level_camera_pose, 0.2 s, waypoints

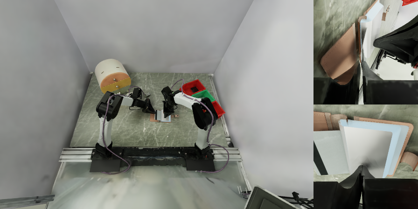R 93 923 466, -19 98 8, 98 19 -2, 0. L 10 924 497, 90 43 -5, 43 -90 1, 1. Camera 956, 3 85 52, 100 -3 0
R523731367481598508598519498000 L503731374590543495543410501001

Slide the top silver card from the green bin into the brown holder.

R525733366483598508598517498000 L503730375590543496543410499000
